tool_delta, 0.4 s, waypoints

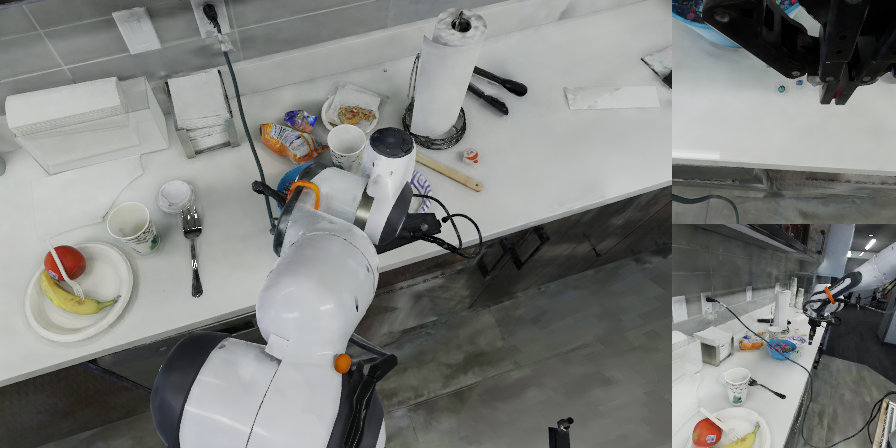R 88 951 457, 0 100 2, 94 -1 34, 7. Camera 1037, 0 89 45, 100 0 0

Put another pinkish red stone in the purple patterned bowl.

R600593506501498481493
